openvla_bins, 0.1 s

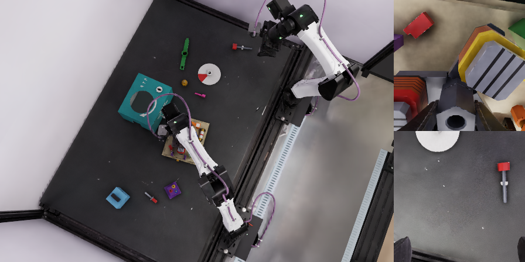R 250 -334 1233, -37 14 92, 17 -96 22, 76. L -56 34 1316, 1 23 97, 16 -96 22, 24. Camera 1369, 0 -22 -98

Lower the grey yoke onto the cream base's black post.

128 128 128 128 128 128 221 128 128 128 128 128 128 0
